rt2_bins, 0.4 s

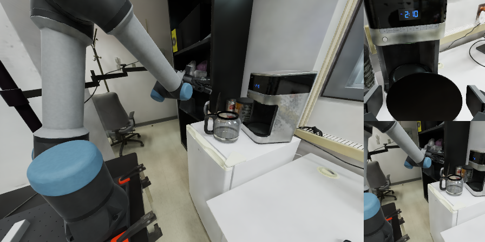R 556 228 295, 75 -54 -37, -58 -81 -1, 85. Camera 162 -291 416, 35 84 -42, 91 -41 -7

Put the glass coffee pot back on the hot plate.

0 132 125 112 128 128 128 1
